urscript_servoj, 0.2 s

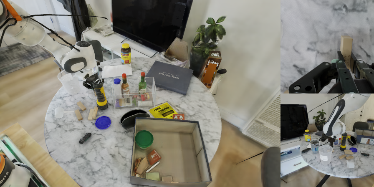R joints 49 48 -29 -110 48 150 117, 572 194 19, 4 4 -100, 76 -65 0, 15. Camera 130 -470 743, 58 40 -71, 58 -81 2
servoj([0.8548, 0.8382, -0.5084, -1.9234, 0.8389, 2.6213, 2.0365])
rq_move(212)

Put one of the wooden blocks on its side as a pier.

servoj([0.8581, 0.8302, -0.5084, -1.9348, 0.8391, 2.6253, 2.0355])
rq_move(255)
